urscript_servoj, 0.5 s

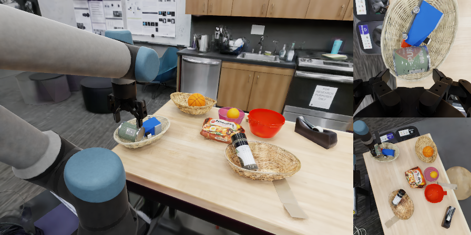R joints -175 -120 139 -108 -90 -4, 244 155 104, -1 0 -100, 15 -99 0, 85. Camera -182 -321 467, 74 48 -48, 55 -84 2
servoj([-3.0554, -2.0982, 2.4215, -1.8870, -1.5733, -0.0619])
rq_move(1)

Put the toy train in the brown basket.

servoj([-3.0564, -2.1263, 2.3621, -1.8052, -1.5732, -0.0628])
rq_move(0)
